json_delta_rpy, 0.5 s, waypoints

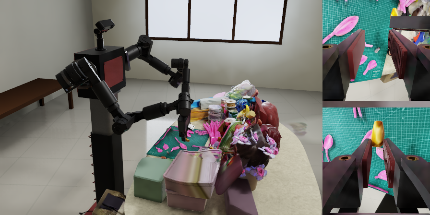R 502 -92 105, -12 50 -86, -11 -87 -49, 14. L 472 0 171, 12 -50 -86, 18 -84 51, 30. Camera 939 -1677 888, -32 88 -34, 94 34 0

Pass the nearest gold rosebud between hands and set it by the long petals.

{"right": {"position": {"x": -53.1, "y": 49.6, "z": 28.6}, "rotation": {"roll": 19.7, "pitch": -10.9, "yaw": 13.1}, "grip": 0.14}, "left": {"position": {"x": 0.0, "y": -0.1, "z": 0.0}, "rotation": {"roll": 0.1, "pitch": 0.0, "yaw": 0.0}, "grip": 0.37}}
